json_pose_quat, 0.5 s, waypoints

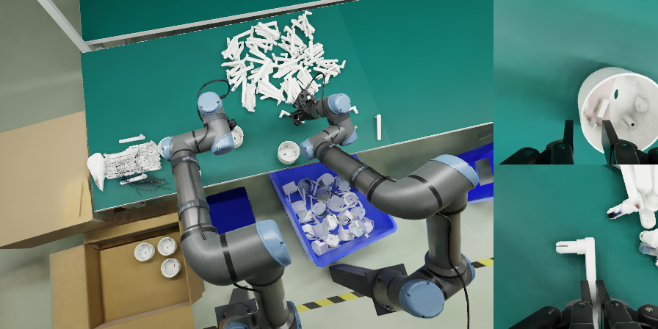R 794 -108 30, 34 36 -87, 73 -68 0, 7. L 735 219 103, 1 -7 -100, 24 -97 7, 25. Camera 287 215 1231, 26 -6 -96, -21 -98 0
{"right": {"position": [0.794, -0.108, 0.030], "rotation": [0.101, -0.886, -0.387, -0.237], "gripper": 0.007}, "left": {"position": [0.735, 0.219, 0.103], "rotation": [0.034, 0.992, 0.123, 0.003], "gripper": 0.025}}

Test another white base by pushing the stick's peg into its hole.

{"right": {"gripper": 0.000}, "left": {"position": [0.740, 0.219, 0.052], "rotation": [0.034, 0.997, 0.076, 0.003]}}
